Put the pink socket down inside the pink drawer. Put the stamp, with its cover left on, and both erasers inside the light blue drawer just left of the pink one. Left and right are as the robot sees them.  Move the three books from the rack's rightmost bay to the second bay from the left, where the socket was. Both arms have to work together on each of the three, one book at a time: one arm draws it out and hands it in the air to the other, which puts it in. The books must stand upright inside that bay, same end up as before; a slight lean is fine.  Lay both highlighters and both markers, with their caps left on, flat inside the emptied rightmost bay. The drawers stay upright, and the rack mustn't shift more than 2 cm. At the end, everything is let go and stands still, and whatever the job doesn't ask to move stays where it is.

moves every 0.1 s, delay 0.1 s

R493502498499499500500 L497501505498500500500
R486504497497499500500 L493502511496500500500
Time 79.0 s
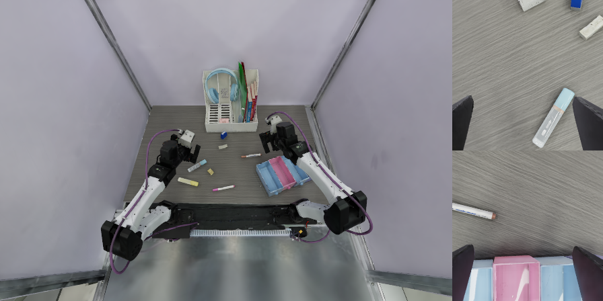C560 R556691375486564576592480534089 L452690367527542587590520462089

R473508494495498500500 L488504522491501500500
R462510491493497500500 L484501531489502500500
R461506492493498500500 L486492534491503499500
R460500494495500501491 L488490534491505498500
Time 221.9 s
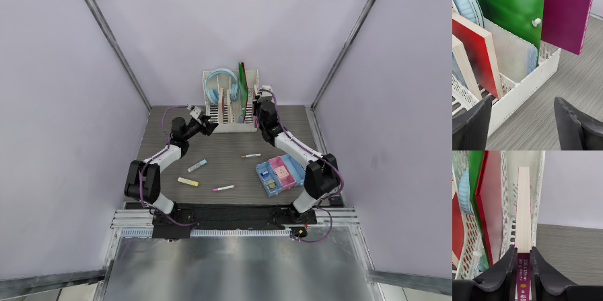C560 R537661414494507600600496506012 L482676398575500566566498425055

R506478459509503503490 L497490486500517500500
R507485453507504502490 L495487486500518500500
R507486461506503502490 L495485490501515500500
R506484462506501502490 L495481487502519500505
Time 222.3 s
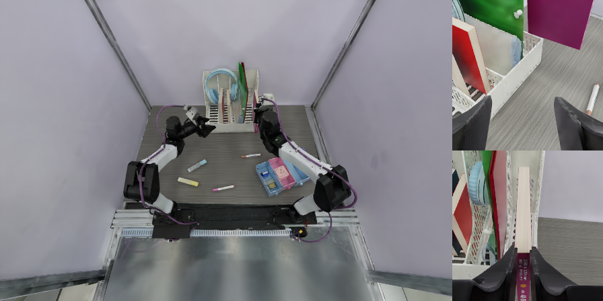C560 R537659404494504600600497506012 L480677395582501557557497418055

R505487461506498502490 L493479484502522500505
R505494467504498501490 L493483486501519500500
R500495475503492501490 L492484484500521500500
R496495486503487500490 L494488481499524501500
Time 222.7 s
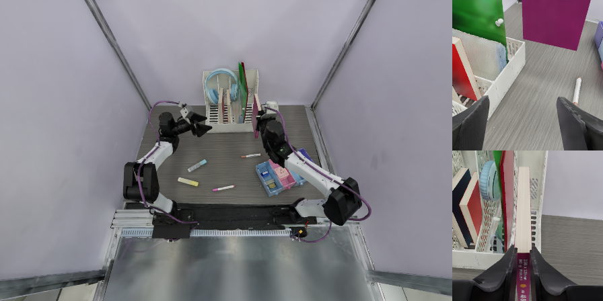C560 R537656391491500600600499509012 L477671391591499542542499409060

R492500492502480499490 L496487480498527501500
R487503495501475499490 L498488481498527501500
R486502497500472499490 L506496485497524501500
R481500495501469500490 L512502489496520501500
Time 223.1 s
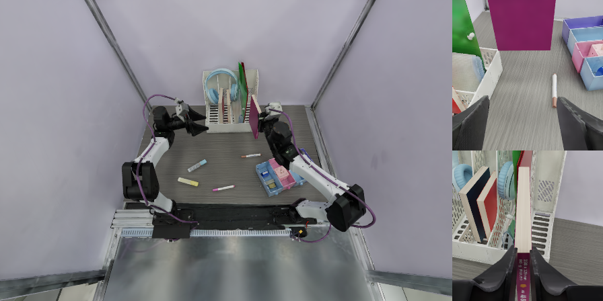C560 R536655389476500597597499524012 L476665385598499521521501402060

R478498493501467501490 L514504495496513501500
R477496491502467502490 L514505500496508500500
R476494490502466502490 L512505502497505500500
R476494491502466502490 L507505505497503500500
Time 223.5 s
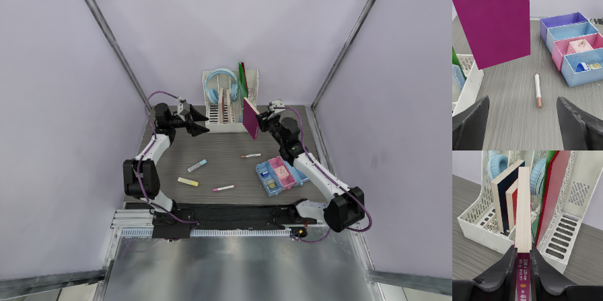C560 R534657389455502589589499545012 L478664382600499510510500400060

R475493493502466502490 L503505507
R476489494503467503490 L502504507
R477484493505467504490 L502504507
R479481492506467504490 L502504507
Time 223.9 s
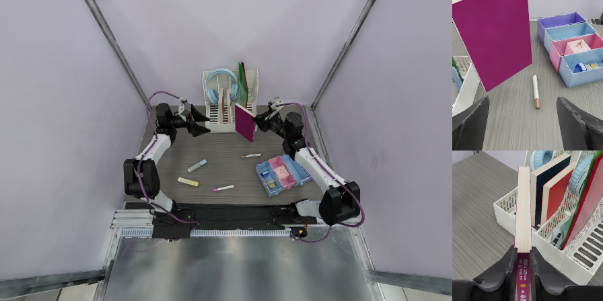C560 R529660388429506570570503571012 L479665382600499508508500400060

R480480492507467504490 L502504506
R481480493507467504490 L502502503
R482482492506467503490
R484485491505468503490 L501498499
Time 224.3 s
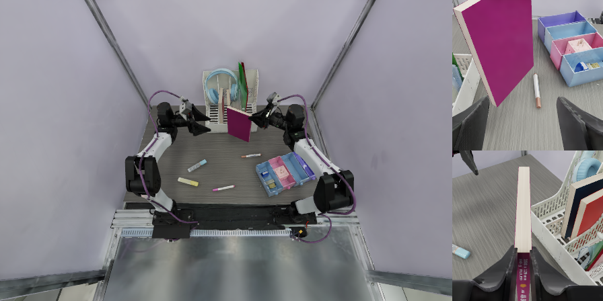C560 R525659388413503550550505586012 L480666384600500508508498400060

R486488491505469502490
R488491491504470502490
R491494492503477501490
R493496493502478501490
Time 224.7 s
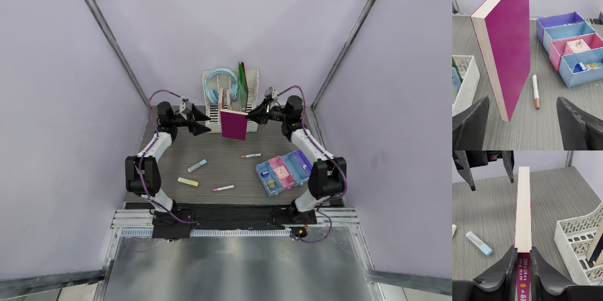C560 R520656387402500520520503598012 L480666384600500507507498400060

R494497493502478500490
R495497496501481500490
R496499498500485500490
R499501497499491500490
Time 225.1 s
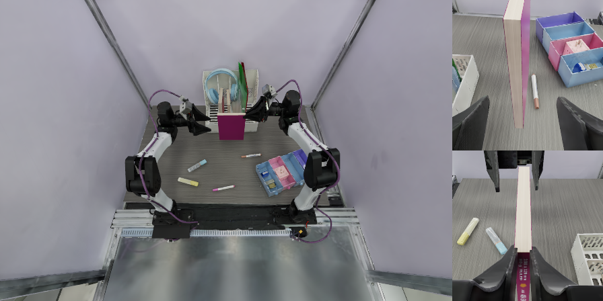C560 R517655385400499499499501600012 L480666384600500507507497400060

R501500499499495500490
R502500501
R502501504
R501502506
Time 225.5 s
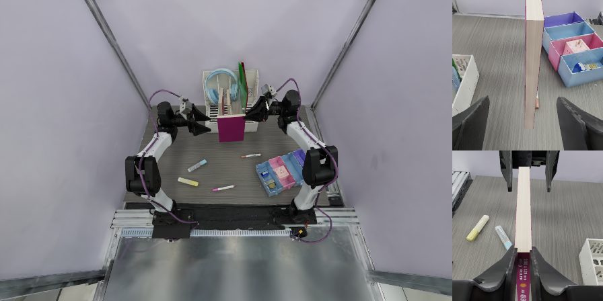C560 R517654383400499492492500600012 L480666384600500507507497400060

R501503506
R500503505
R500501503
hold
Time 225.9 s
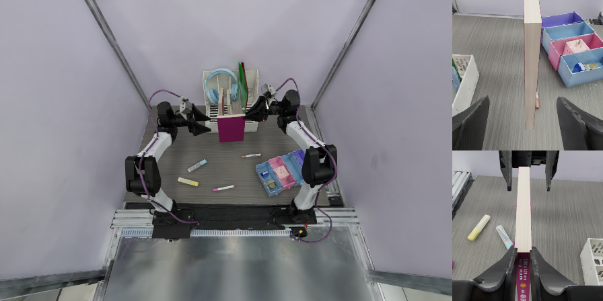C560 R517655384400499492492501600012 L480666384600500507507497400060

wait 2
L506500498500499500492
L512499496500499500492
L519499495500498500487
L523499495500498500493
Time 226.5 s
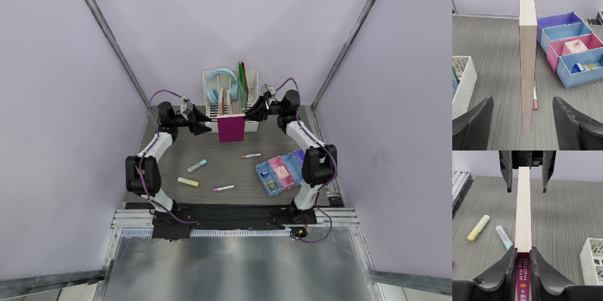C560 R517655384400499492492501600012 L482666383600500505505497400052

L517499497500497500495
L515499500500496500500
L512499502500496500500
L511499502500496500500
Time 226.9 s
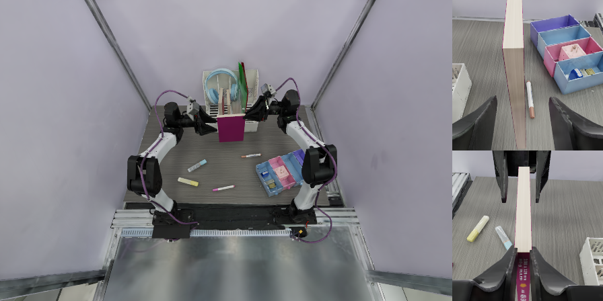C560 R517655385400499493493502600012 L488666382600500505505497400046

L511499502500497500500
L509499503500496500500
L509499503500497500500
L509499504500497500500
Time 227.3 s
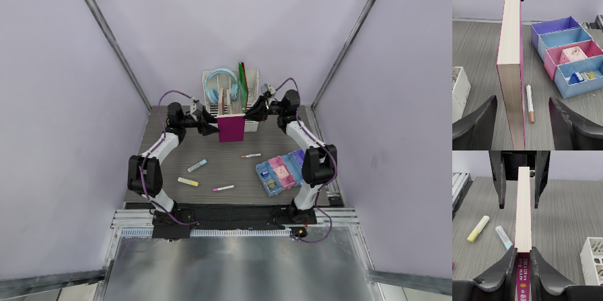C560 R517655385400499493493502600012 L491666381600500505505498400046

L507499504
L507499505500497500500
L508499506500497500500
L506499506500497500500
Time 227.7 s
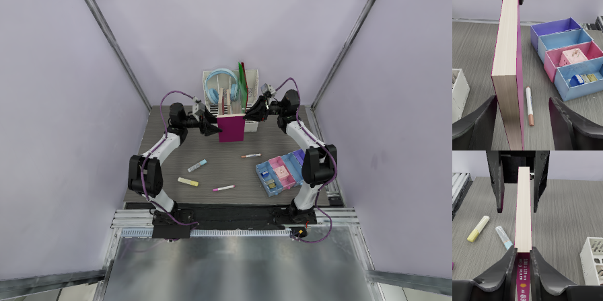C560 R517655385400499493493502600012 L493666381600500505505497400046

L504499506
L502500506
L501501506
L501500506
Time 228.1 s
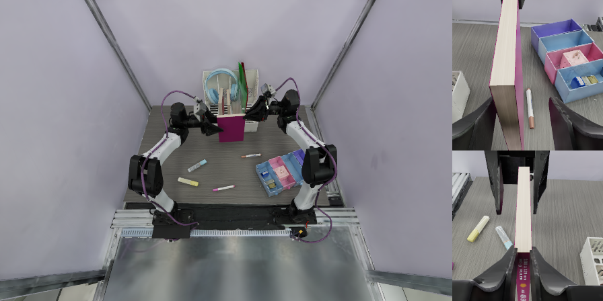C560 R517655385400499493493502600012 L495665381600500506506498400046

L501501505
L501501505
L501501503
L500501502500499500460
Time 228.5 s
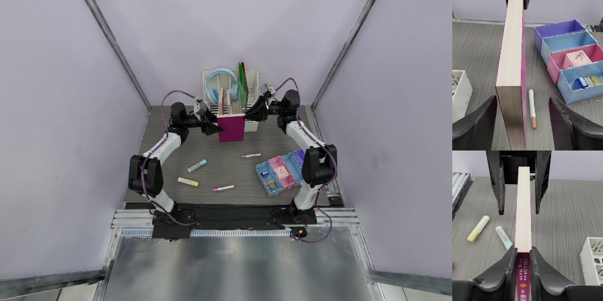C560 R517655385400499493493502600012 L495665382600500507507498400046

L500500500500500500460
L500499500500500500467
L500499497500502500490
L500499497500501500490
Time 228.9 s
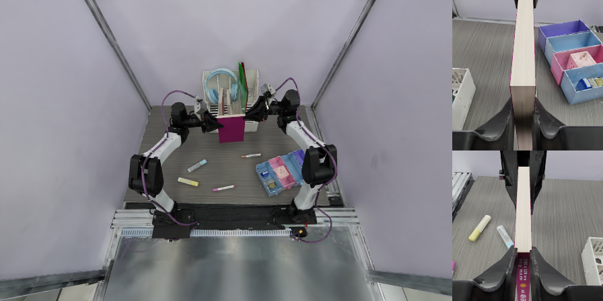C560 R517655384400499492492503600012 L495666383600500510510497401012

L500499498500501500490
L500499498
L500499498
L500499498
L500499498
L500499498
L500499498
L500499498
L500499498
L500499498
L500499498
hold
L500499498
hold
R500500501501501500534
R500500501501501500534
R500500500500501500531
R501502495 L500497502503499499490
R501504493497496499500 L500496504504498499490
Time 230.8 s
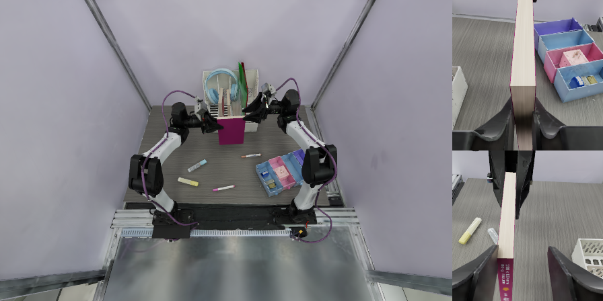C560 R517654386400498496496499600045 L495667382600501507507494400012

R501504492497496499500 L500496504504498499490
R501503492497496499500 L500496504504498499490
R500504493498497499500 L500497504504498500490
R500504494498497499500 L500498503503498500490
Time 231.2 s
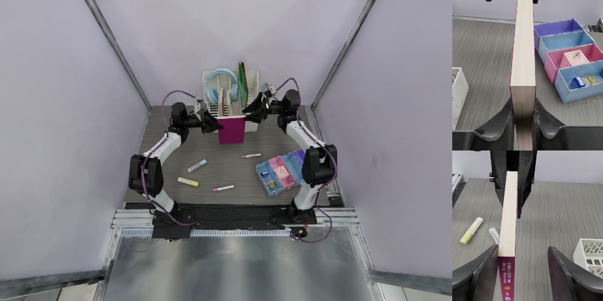C560 R517654386400498495495500600045 L495666382600501507507495400012

R505504497498499499500 L500499503
R510504499 L500499502
R521504501498505500500
R529504502499508500500
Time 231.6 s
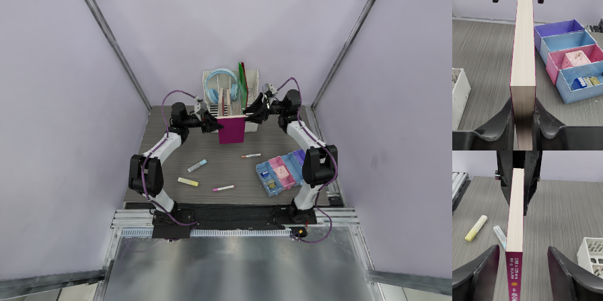C560 R519654385400499494494501600045 L495666382600501508508496400012

R534504502500514500500
R534501503501518500500
R528505500501522499500 L500499500500498500490
R522510501500525499500 L500499501500496500490
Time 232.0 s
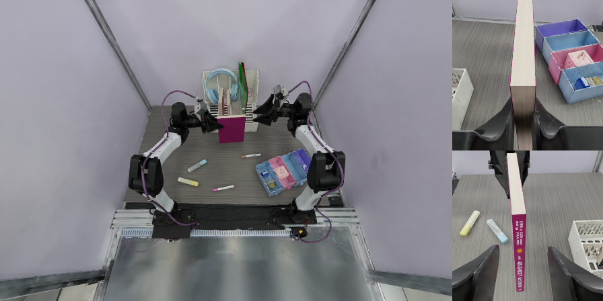C560 R530654384400499506506501600045 L495666383600501508508497400012

R513521497498527497500 L500498504500489499490
R507529495497528496500 L500497506500483499490
R503535493496530494500 L499497507499477499490
R499537491495530493500 L499496510499474499490
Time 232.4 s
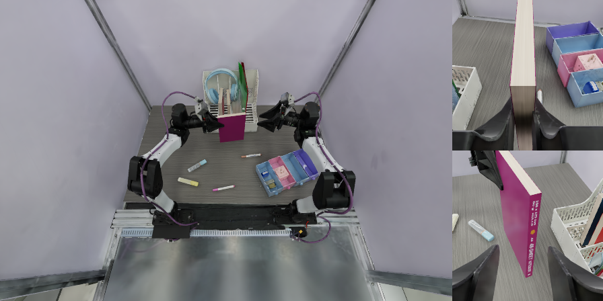C560 R534656379404500529529501596045 L496665384598501518518498402012

R497537490495529492500 L498497513499471498490
R500538490495530492500 L497500516498469498490
R503540492494531492505 L495503517497468498490
R504541491494532491500 L494501519497467498490
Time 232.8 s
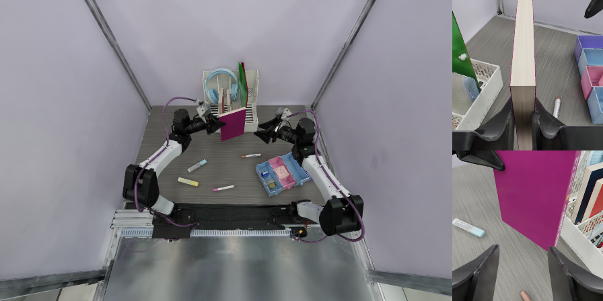C560 R532662372412504548548501588045 L497663385593500537537500407012

R505540492494532491500 L492500519497467497490
R507540493493533491500 L490500519497467497490
R510540495493532492500 L489501518498466497490
R512539497493532492500 L488501518498466497490
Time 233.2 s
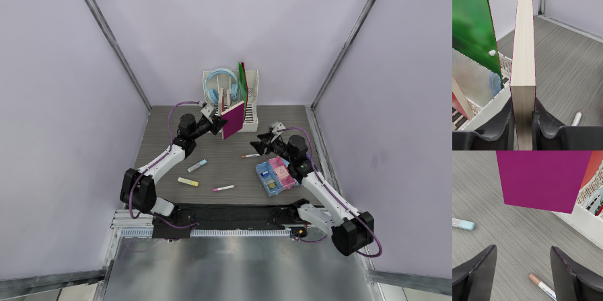C560 R529671363428511568569502573049 L499663389577500563563500423012

R513533502494528493500 L487500518498466497490
R513526504495523495500 L486498518499466497490
R513518508497517496500 L485496518500465496490
R511513508498512497500 L486493519501465496490
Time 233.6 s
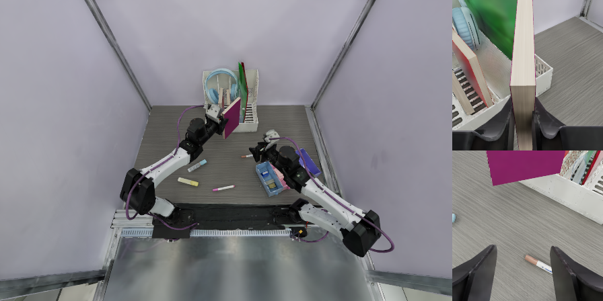C560 R530678360442518580581500559049 L499664391560502580580500440012

R506509506498507498500 L488491520501465496490
R502508504498504498500 L489489522502466495490
R500508502498503498500 L488488522503466495490
R499507502 L487488521503467495490
